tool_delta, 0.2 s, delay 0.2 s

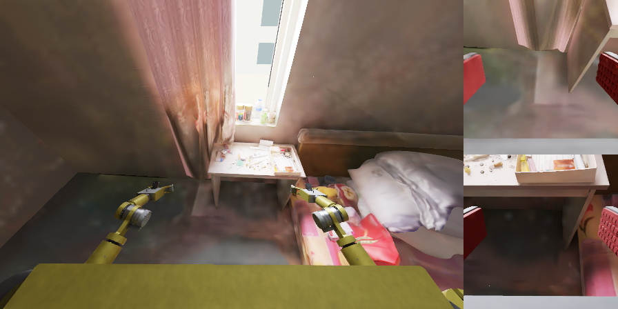R 421 784 512, 0 65 76, 100 2 -2, 83. L -406 785 519, 2 65 76, 100 -2 0, 83. Base. Camera 973, 1 70 71, 100 -1 0

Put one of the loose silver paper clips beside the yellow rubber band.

R500500500500500500500 L500500500500500500500 B518506508
